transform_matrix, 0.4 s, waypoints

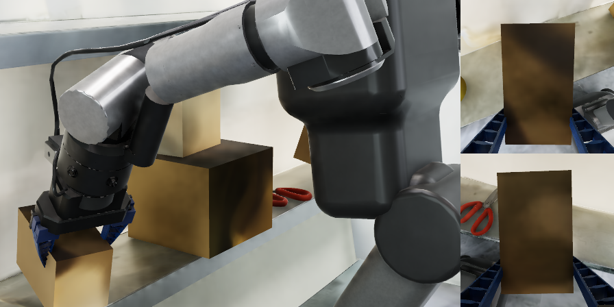R 211 -465 113, 55 15 -82, 27 -96 1, 87. L 209 427 107, 52 -19 -84, -34 -94 0, 74. Camera -487 1070 466, 55 -80 -23, -82 -57 0
right matrix: 0.786 0.274 0.554 0.211 0.229 -0.962 0.151 -0.465 0.574 0.008 -0.819 0.113; gripper: 0.087
left matrix: 0.786 -0.341 0.516 0.209 -0.285 -0.940 -0.187 0.427 0.549 0.000 -0.836 0.107; gripper: 0.074

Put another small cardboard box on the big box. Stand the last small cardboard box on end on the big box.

right matrix: 0.463 0.421 0.780 0.186 0.221 -0.907 0.358 -0.423 0.858 0.006 -0.513 0.147; gripper: 0.082
left matrix: 0.511 -0.490 0.706 0.177 -0.285 -0.872 -0.398 0.375 0.811 0.002 -0.585 0.151; gripper: 0.069
